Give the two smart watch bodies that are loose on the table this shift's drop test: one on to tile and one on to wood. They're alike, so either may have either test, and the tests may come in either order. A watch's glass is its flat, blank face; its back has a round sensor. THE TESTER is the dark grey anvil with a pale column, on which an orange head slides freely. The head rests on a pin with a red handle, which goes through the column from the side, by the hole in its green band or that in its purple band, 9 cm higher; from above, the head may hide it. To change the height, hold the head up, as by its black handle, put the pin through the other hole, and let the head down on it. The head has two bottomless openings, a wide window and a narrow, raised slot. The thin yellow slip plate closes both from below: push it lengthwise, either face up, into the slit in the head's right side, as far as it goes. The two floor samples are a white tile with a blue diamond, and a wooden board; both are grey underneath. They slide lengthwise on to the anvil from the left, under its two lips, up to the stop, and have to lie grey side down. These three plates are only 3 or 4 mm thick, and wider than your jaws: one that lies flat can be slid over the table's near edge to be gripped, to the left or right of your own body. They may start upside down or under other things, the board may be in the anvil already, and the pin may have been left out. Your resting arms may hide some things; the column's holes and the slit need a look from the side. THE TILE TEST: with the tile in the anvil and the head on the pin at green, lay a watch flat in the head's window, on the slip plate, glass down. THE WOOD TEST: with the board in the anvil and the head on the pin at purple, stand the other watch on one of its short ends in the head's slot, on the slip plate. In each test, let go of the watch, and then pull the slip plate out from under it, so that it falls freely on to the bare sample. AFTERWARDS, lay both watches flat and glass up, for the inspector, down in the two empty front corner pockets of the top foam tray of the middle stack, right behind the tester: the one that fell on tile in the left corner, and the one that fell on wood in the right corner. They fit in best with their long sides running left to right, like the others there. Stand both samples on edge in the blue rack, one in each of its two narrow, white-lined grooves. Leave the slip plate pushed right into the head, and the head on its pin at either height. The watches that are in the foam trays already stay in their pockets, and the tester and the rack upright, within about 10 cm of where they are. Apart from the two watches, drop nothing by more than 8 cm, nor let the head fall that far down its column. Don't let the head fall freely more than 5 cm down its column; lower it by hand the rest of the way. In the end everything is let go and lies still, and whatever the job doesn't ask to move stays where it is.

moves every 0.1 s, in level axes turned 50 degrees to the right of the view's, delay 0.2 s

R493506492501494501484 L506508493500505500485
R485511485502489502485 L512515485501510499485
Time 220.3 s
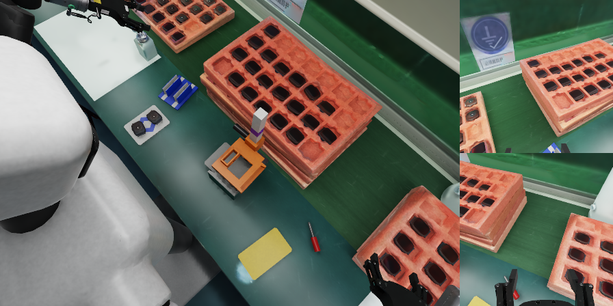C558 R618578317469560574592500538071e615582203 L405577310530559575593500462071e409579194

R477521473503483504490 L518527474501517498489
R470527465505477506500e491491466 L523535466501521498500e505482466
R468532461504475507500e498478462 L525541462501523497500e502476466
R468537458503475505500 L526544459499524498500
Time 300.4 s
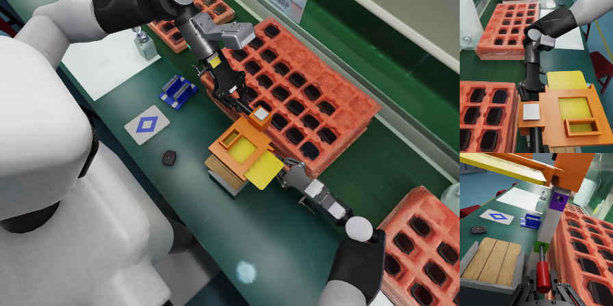C558 R534612321402516493488474596018e620565259 L503576316570571508512500401018e401556258

R496498499
R496499499
R496499499
R495499499e499495506
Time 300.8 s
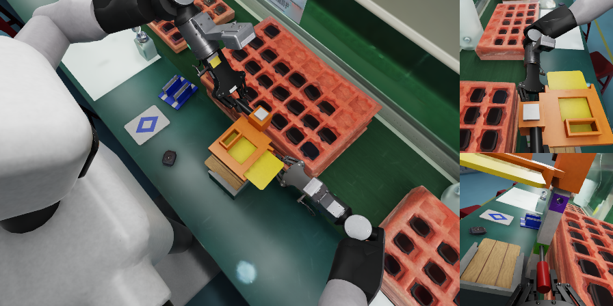C558 R533612321402516493489474596018e620564260 L503576316570571508512500401018e401556258

R496499499e499495506
hold
hold
hold
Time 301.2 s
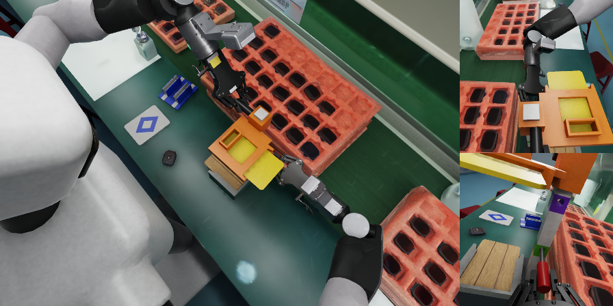C558 R532612321402516493489474596018e620563261 L503576316570571508512500401018e401556258

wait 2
R494499499
R488499498
R485499498
R484500498
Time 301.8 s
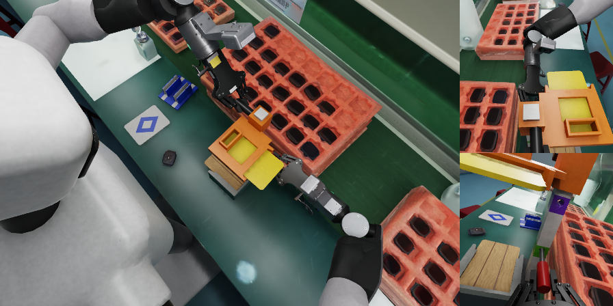C558 R530611320402517493489474596018e620563261 L503576316570571508512500401018e401556258

R490500498500499501515
R496500499500499501515
R499500500500500500513
R500501501
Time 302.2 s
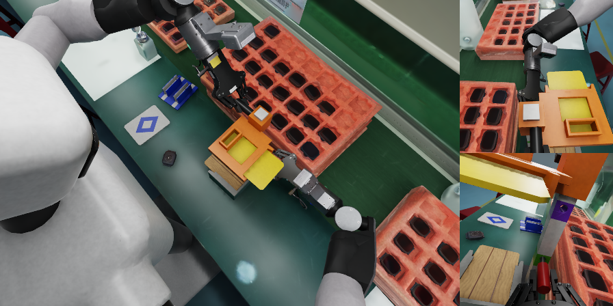C558 R526611319402515492488473596029e620564262 L503576316570571508512500401018e401556258

hold
R501502501
R501502501
R515501503
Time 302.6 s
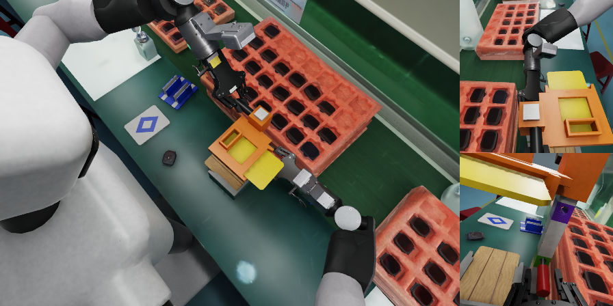C558 R526611320402516492488473596032e620564262 L503576316570571508512500401018e401556258

R529500504
R533500507
R529501506
R516500503
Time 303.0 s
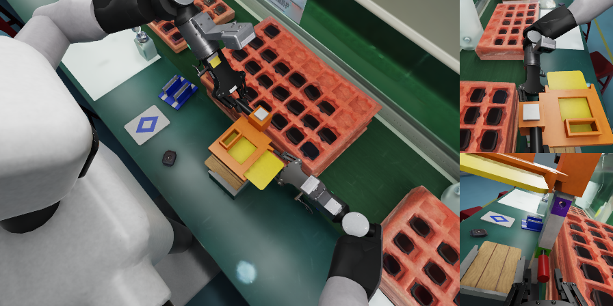C558 R534611320402516492488474596032e620563261 L503576316570571508512500401018e401556258

R506500502
hold
hold
L500511501
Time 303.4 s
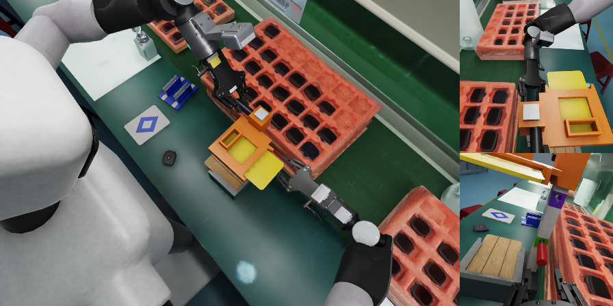C558 R538611321402516492488474596032e621563260 L503576316570571508512500401018e401557258

L500523501
L500533500
L500537500
L500538500
L500538500
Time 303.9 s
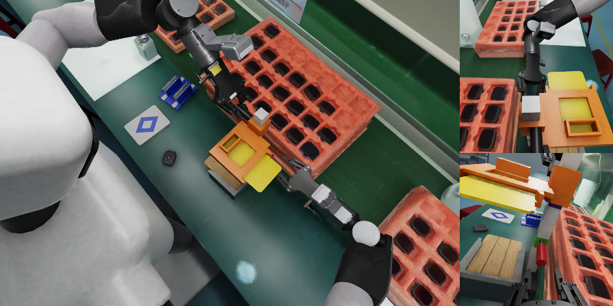C558 R538611321402516492488473596032e621563260 L503586316571570508511501401018e400559255

L500533499
L500527499
L500519499
L500514499
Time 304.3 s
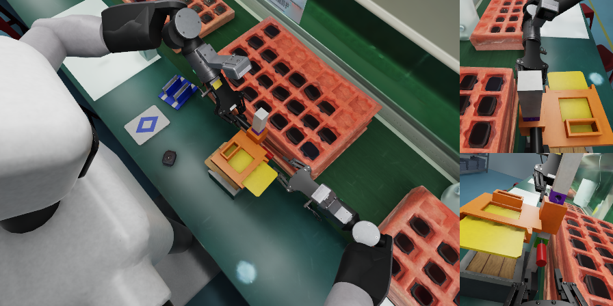C558 R538611321402516492488473596032e621563260 L503598316570570508511500401018e400563253

L501508499500500500517
L501505499500500500517
L500503499500500500515
L500503498
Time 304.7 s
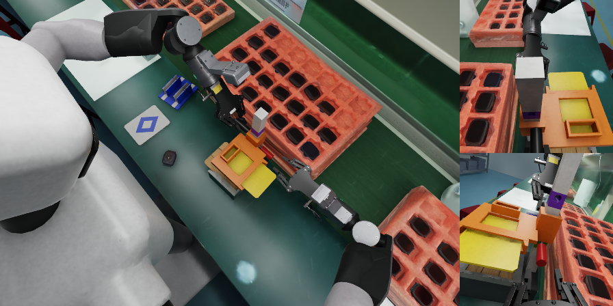C558 R538611321402516492488473596032e621563260 L503601317571570509512501401031e400564252

L500503498
L500504498
L500503498
L491493497
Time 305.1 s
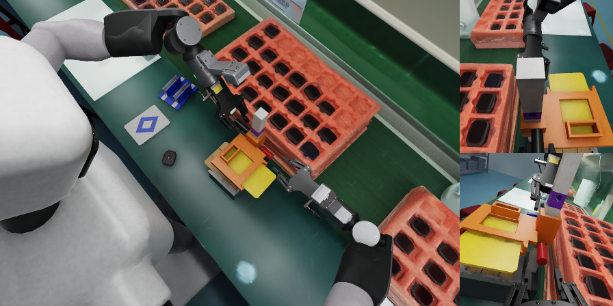C558 R538611321402516492488473596032e621563260 L503601317571570509512501401034e400563251

L482483496
L479478499
L482480499
L490488500
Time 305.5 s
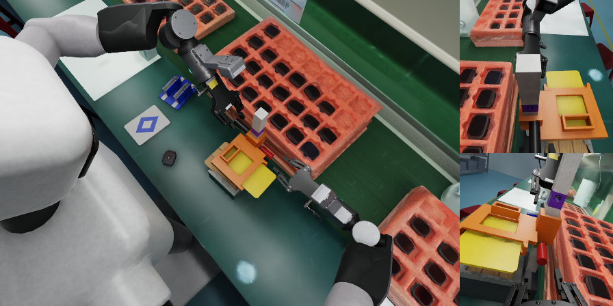C558 R538611321402516492488473596032e621563260 L498597315570570508512500401034e398561249

L497495500
hold
hold
hold
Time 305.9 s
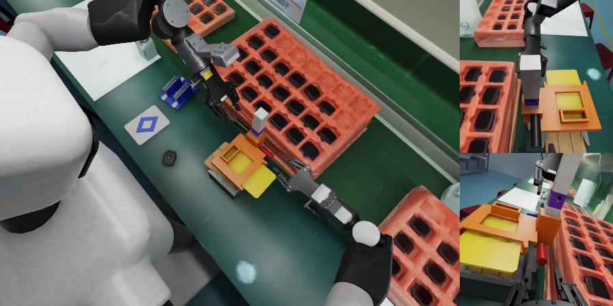C558 R538611321402516492488473596032e621563260 L495594315570570509512501401034e395558247

hold
L493505500506502500490
L486511500513503500490
L475522498521504500493
L469528496526505499500
L466533492527505499500
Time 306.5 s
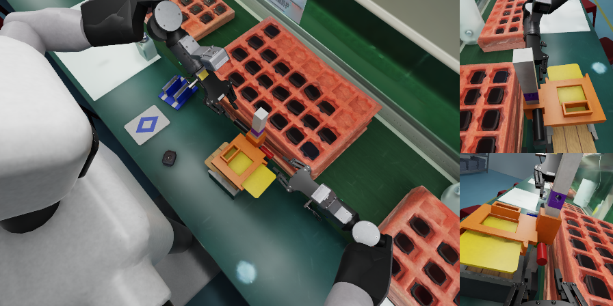C558 R538611321402516492488473596032e621563260 L491597317572566520507521403025e392555240

L467534490527506499500
L476536483527506499500
L482538481526505499500
L495537473526506498500
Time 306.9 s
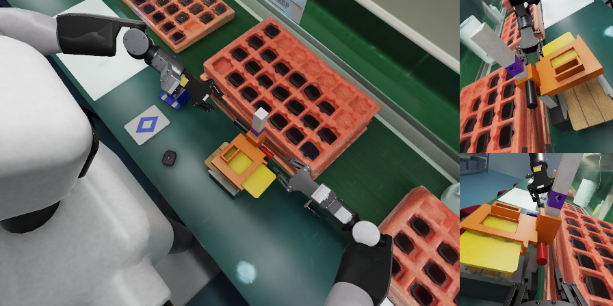C558 R538611321402516492488473596032e621563260 L479607316576550541501562422025e387548226

L502536471526506498500
L514535464526507497500
L521534462527506496500e514543487
L527534459527506496500e520550484
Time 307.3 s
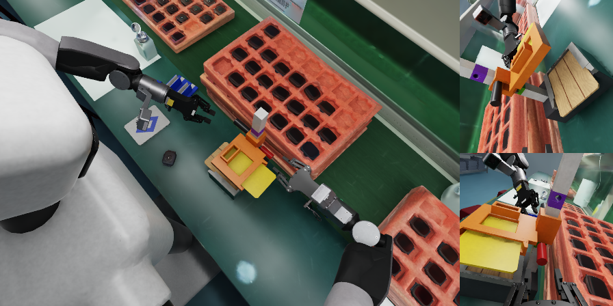C558 R538611321402516492488473596032e621563260 L480618305582528550496590456025e389553221

L527533461526505496500
L525526471520504497500
L523520481514503498500
L521511496508502499500
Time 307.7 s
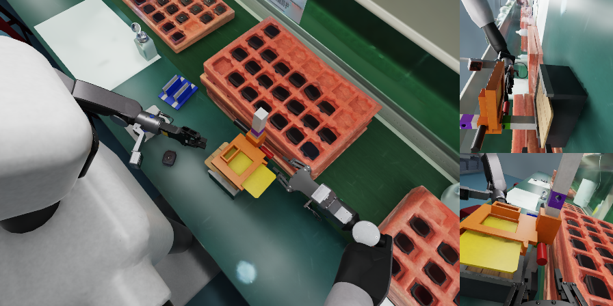C558 R538611321402516492488473596032e621563260 L491630291587505549498600493025e395569218

L521506504
L519501509
L519500509
L511500505501500499476
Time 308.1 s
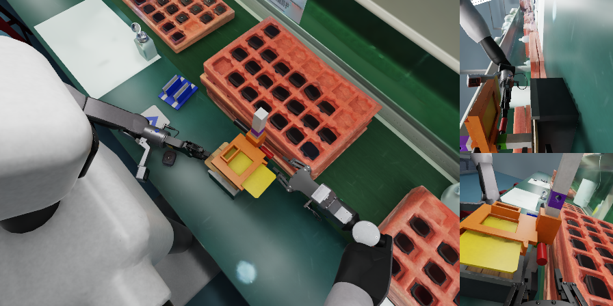C558 R538611321402516492488473596032e621563260 L499632291588501548499600500025e401577218

L504500501501500499476
L500502499500500500486
hold
hold
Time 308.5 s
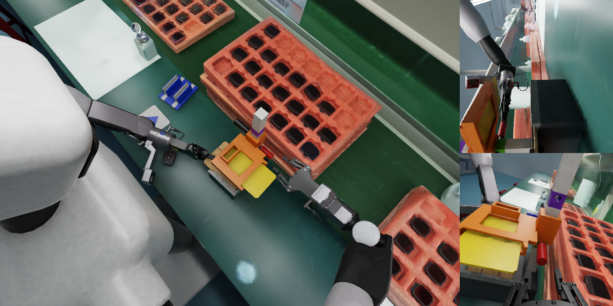C558 R538611321402516492488473596032e621563260 L501632292588500548499600501004e402579219

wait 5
L495500499
L488500498
L476500497
L468500496
L462500497
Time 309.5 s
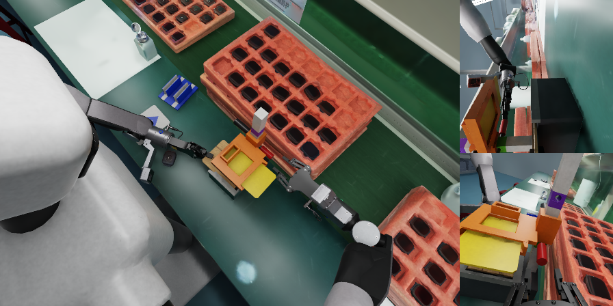C558 R538611321402516492488473596032e621563260 L497632291588500548500600501004e401577218

L460500497
L459500498
L459500498
L463498492499494498497
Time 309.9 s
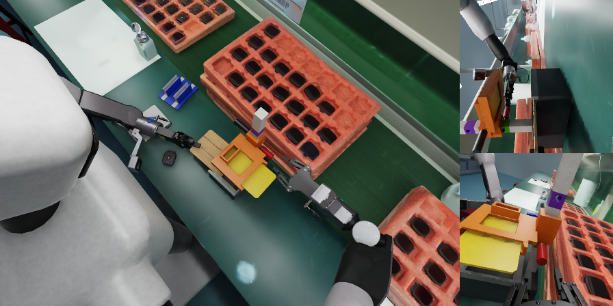C558 R538611321402516492488473596032e621563260 L482632289588500547500600500004e397571217

L467498485497489496497
L472496472495482491497
L473493466493476488497
L475495459491475486497
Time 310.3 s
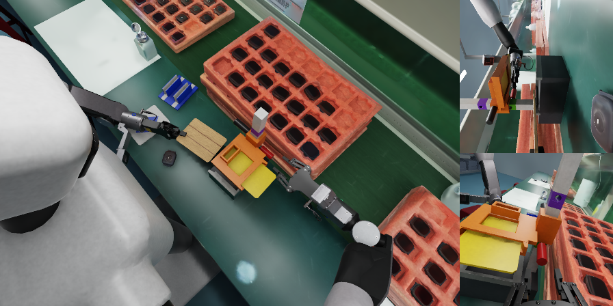C558 R538611321402516492488473596032e621563260 L468630285579494562509600499004e394566212

L475495458492475486497e506495462
L476495459492475486497e510497459
L474494461492473486497
L474494461492474486497
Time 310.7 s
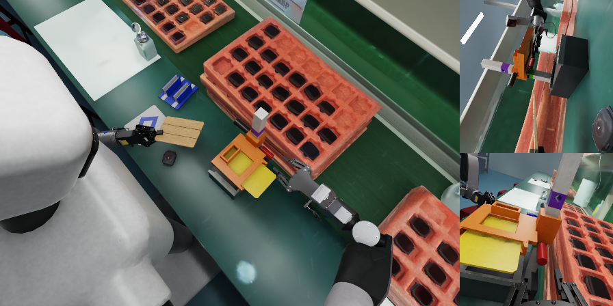C558 R538611321402516492488473596032e621563260 L457627270549488586530595496004e397563198

L474493461492474485497
L470493467492473485497e541483433
L470493473492475485497e535481450
L472493486492478484497
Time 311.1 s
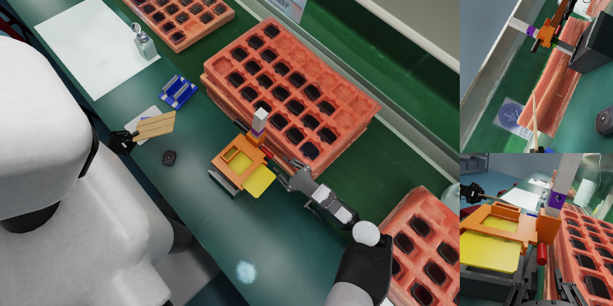C558 R538611321402516492488473596032e621563260 L447624256512491599551586501004e406560178

L474493494493481482497
L478491508494484481497e514482482
L479492517494486480497e514481482
L477490528495488478497
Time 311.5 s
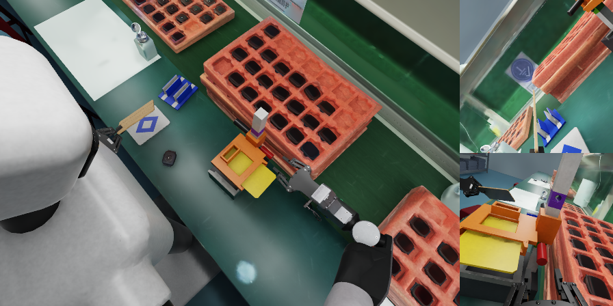C558 R538611321402516492488473596032e621563260 L436622253483504599570571509004e413553167

L479491537495491477497
L483489550497494476497
L484489558498496475497e480498517
L485487564499497475497e479502520
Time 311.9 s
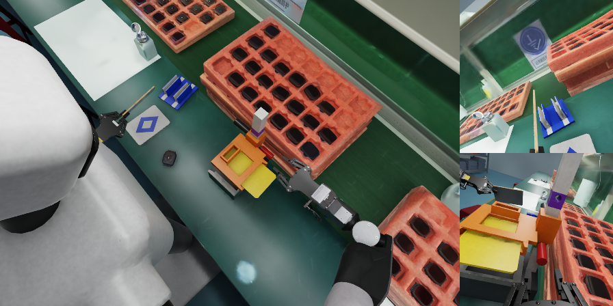C558 R538611321402516492488473596032e621563260 L427621267471522593588544517004e412549167

L484485565499497476497
L487487559500498479497
L488488553501499482497
L492498533501499490497
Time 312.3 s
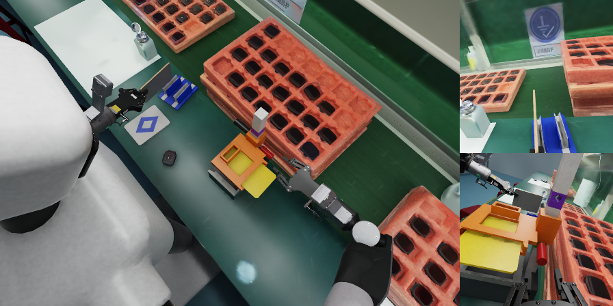C558 R538611321402516492488473596032e621563260 L420620290476536590597510522004e404550174

L496503517502500497497e502514504
L499508505e504509499
L499503502
hold
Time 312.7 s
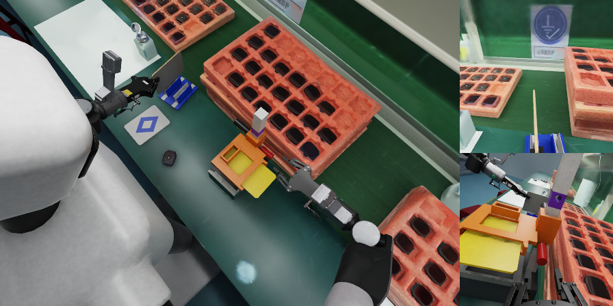C558 R538611321402516492488473596032e621563260 L418621298479538590597501523004e402554178

hold
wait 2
L499500501503500501497
L498500501506500502497
L499508500504500501497
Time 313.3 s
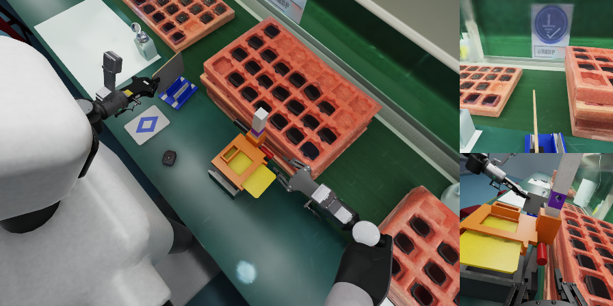C558 R538611321402516492488473596032e621563260 L418620299479535591597501522004e403555178

L499513500
L500514500
L500514500
L500513500
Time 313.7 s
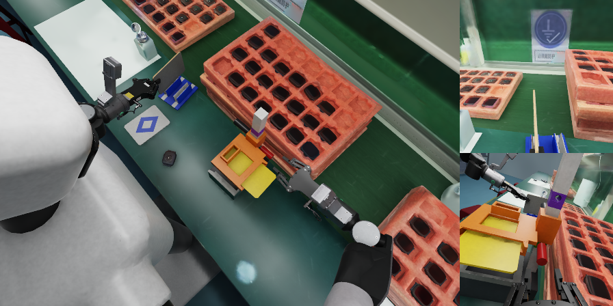C558 R538611321402516492488473596032e621563260 L418624299478532592597501522004e404559178

L500511501
L500509501
L500508500
L500504500500500500517
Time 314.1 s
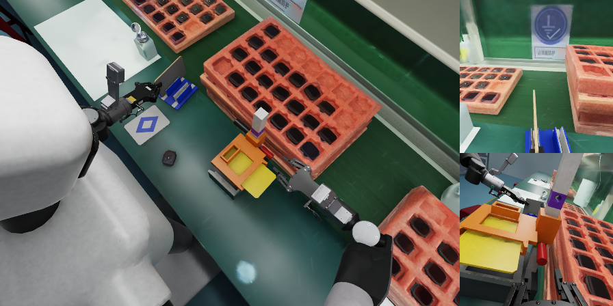C558 R538611321402516492488473596032e621563260 L418629299478532592597501522004e406562179

L500501500500500500517
L501500500500500500514
hold
hold
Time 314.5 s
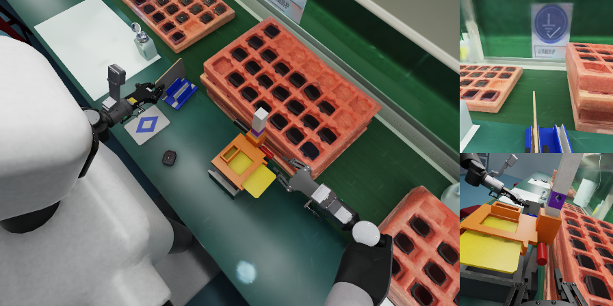C558 R538611321402516492488473596032e621563260 L418630299478532592597501522019e406563179

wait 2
L502496489
L505492479
L506492476
L505494479e505485485
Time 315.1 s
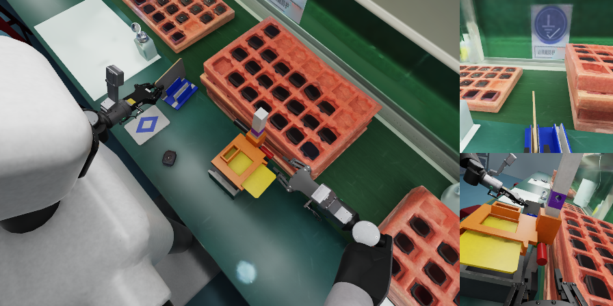C558 R538611321402516492488473596032e621563260 L419628295478532592597501523019e407561177

L502497488e505492490
L499499495
hold
hold
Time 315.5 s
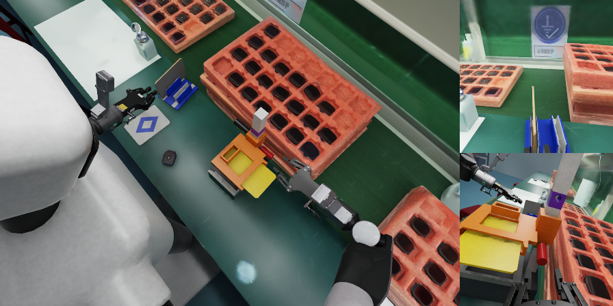C558 R538611321402516492488473596032e621563260 L420627290478532592597501523019e408556173

hold
L501510493498499504540
L501520485496497508540
L504531482491498508533
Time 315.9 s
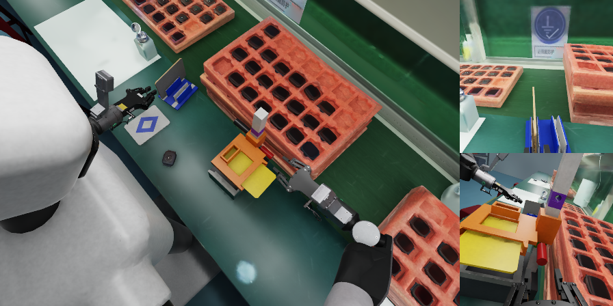C558 R538611321402516492488473596032e621563260 L420628289477532592597504523031e408557173

L507534484487500506514
L512525497482504499505
L516516507479508492500
L518502518481511489500e477486518
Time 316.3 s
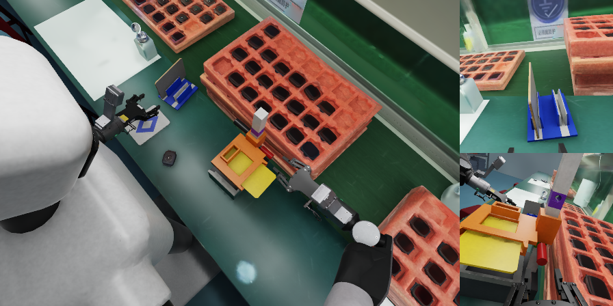C558 R538611321402516492488473596032e621563260 L423642282475549584597514521064e409559174

L516500518481511489500e479490520
L511497516487508492500
L506495514492506496500
L503498507496503498500
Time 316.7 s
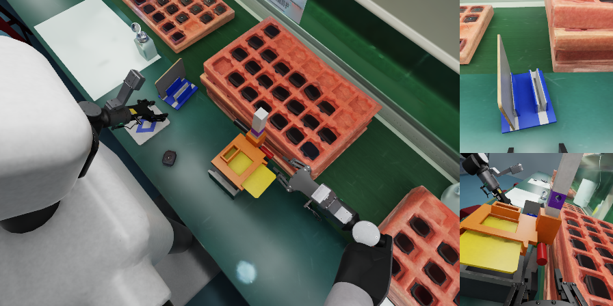C558 R538611321402516492488473596032e621563260 L429643288495572569600502505064e402556180

L500497505
hold
hold
hold
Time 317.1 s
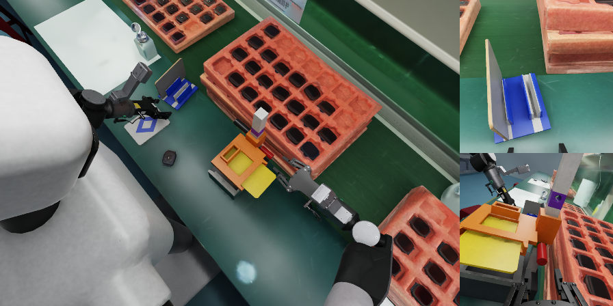C558 R538611321402516492488473596032e621563260 L430643289498574567600500502064e400556183

L499507501
L499514502
L500515501
L501511501
L501509500
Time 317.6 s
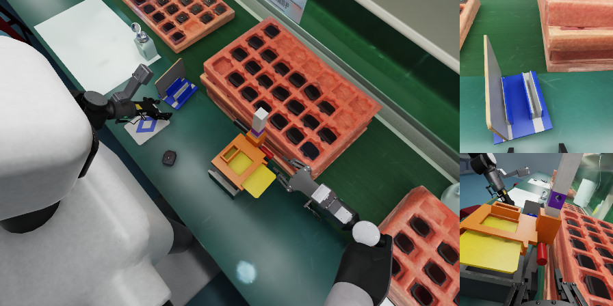C558 R538611321402516492488473596032e621563260 L430647290498574567600501502064e400557184

L500508500
L500505499
L500504498
L501504489
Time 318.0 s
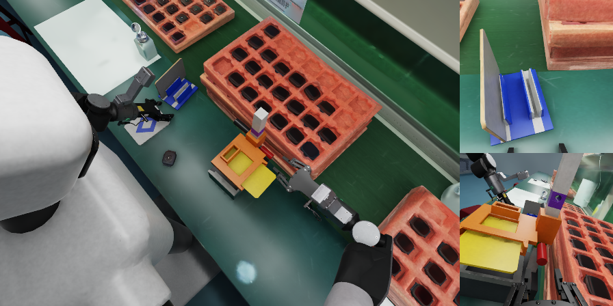C558 R538611321402516492488473596032e621563260 L430649291498573568600501502064e400559184

L502504481499502500500
L503504475499503500500
L503504474498504500500
L504504474498505500500
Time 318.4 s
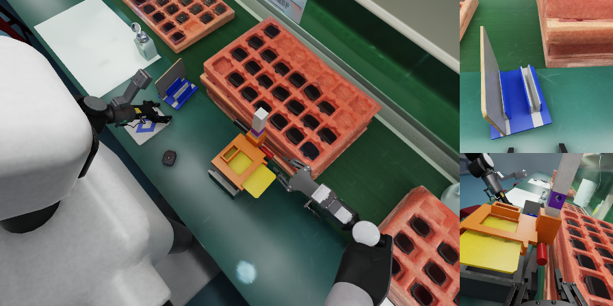C558 R538611321402516492488473596032e621563260 L431649286499573569600501500064e400555182

L503504475498506500500
L502504475498506500500
L502504474498505500500e503484490
L502504474498505500500e505485488
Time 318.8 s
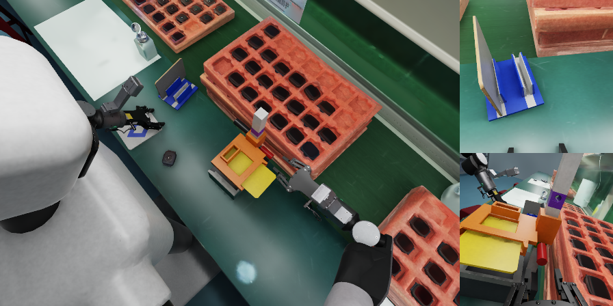C558 R538611321402516492488473596032e621563260 L432649278505573568600500492064e399548180

L500504474498505500500
L499504475498505500500
L498504477498505501500
L498494487499503502500e511489484
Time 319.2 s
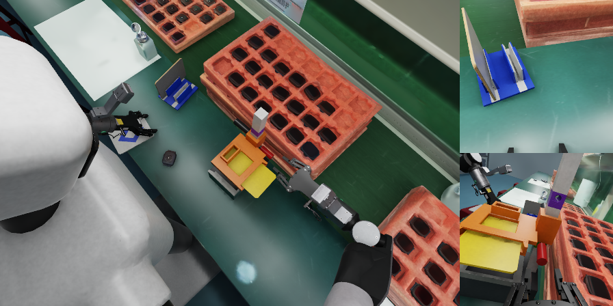C558 R538611321402516492488473596032e621563260 L433649270511573567599500484064e401542176

L498483496e518490477
L488477486506498510462
L479479471511498519462
L476488452510497522473e602495431
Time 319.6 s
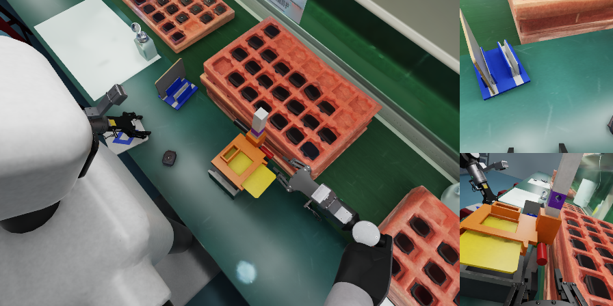C558 R538611321402516492488473596032e621563260 L431642267507571570598509481053e411538167

L470488450512495524492e619501442
L465489448513493525500
L466489449513495525500
L470490449512497525500e544508495
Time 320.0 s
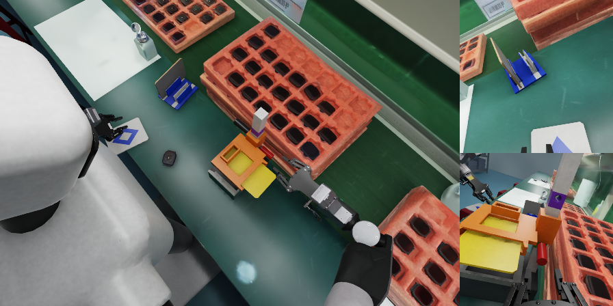C558 R538611321402516492488473596032e621563260 L420635249483554583588546488027e441536150

L472491450512497525500e538518499
L476494455511497524500
L481497461509499524500
L490501469507501523500
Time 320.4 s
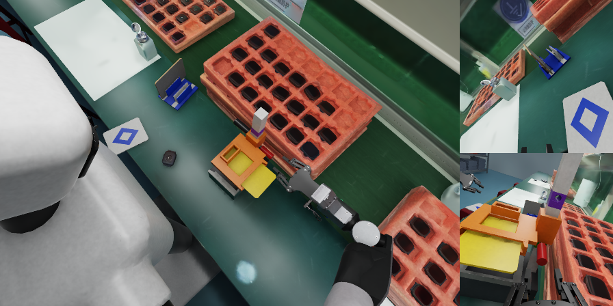C558 R538611321402516492488473596032e621563260 L410630231467528590566575500027e457541148

L496505475505502522500e495528506
L508512485502504520500e490524506
L520518493499507518500
L532525504496508517500
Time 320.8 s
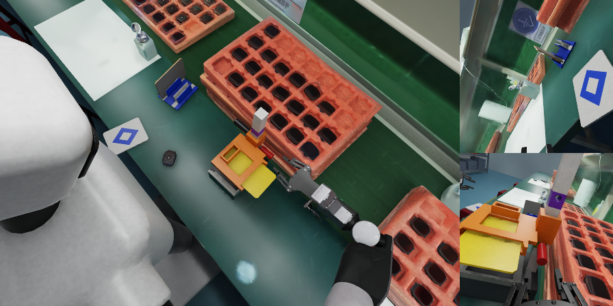C558 R538611321402516492488473596032e621563260 L409631220465510593537593504027e460552150

L541531511492509516500
L544530515492508514500e499511504
L542528515492508513500e495509503
L534521512494507509500
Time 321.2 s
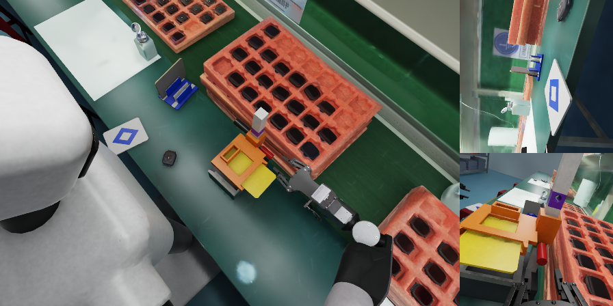C558 R538611321402516492488473596032e621563260 L424642223474511596513599492027e460559153

L522514508496504506500
L511507504498502503500e495501500
L504502502e493500500
L502501500
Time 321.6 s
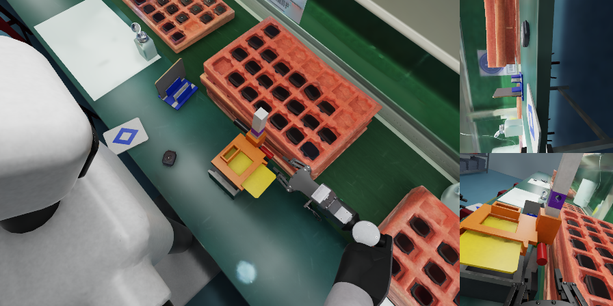C558 R538611321402516492488473596032e621563260 L433648227479515596502599485027e460561154

hold
hold
hold
hold
